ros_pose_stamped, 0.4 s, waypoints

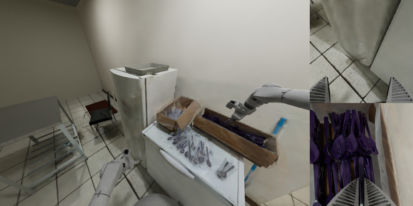R 611 -608 139, 33 -7 -94, 53 -81 24, 7. L 445 224 -177, 50 0 -87, 0 -100 0, 119. Base. Camera 58 25 663, 86 -1 -52, 0 -100 1
right_pose: {position: {x: 0.6108, y: -0.6083, z: 0.1387}, orientation: {x: 0.940, y: 0.296, z: 0.150, w: 0.083}}
right_gripper: {position: 0.0075}
left_pose: {position: {x: 0.4450, y: 0.2242, z: -0.1770}, orientation: {x: 0.966, y: 0.000, z: 0.259, w: 0.002}}
left_gripper: {position: 0.1192}
base: {forward: 0.0000, left: 0.0000, turn_left: 0.000}

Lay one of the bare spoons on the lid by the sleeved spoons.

right_pose: {position: {x: 0.5554, y: -0.5447, z: 0.2287}, orientation: {x: 0.935, y: 0.332, z: 0.099, w: 0.074}}
right_gripper: {position: 0.0036}
left_pose: {position: {x: 0.4451, y: 0.2242, z: -0.1770}, orientation: {x: 0.966, y: 0.000, z: 0.259, w: 0.002}}
